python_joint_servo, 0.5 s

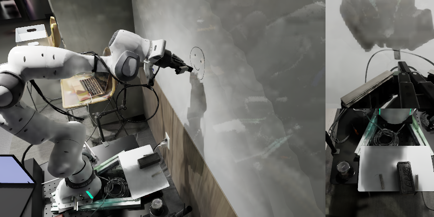R joints -20 -36 24 -139 -8 165 24, 565 50 605, 86 -16 -49, 18 98 0, 0. Camera 153 -658 1107, 28 69 -67, 93 -38 0
arm.servo_j([-0.354, -0.630, 0.419, -2.429, -0.146, 2.878, 0.426])
arm.gripper.move(0.000)

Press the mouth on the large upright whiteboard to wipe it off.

arm.servo_j([-0.380, -0.575, 0.438, -2.391, -0.157, 2.898, 0.433])
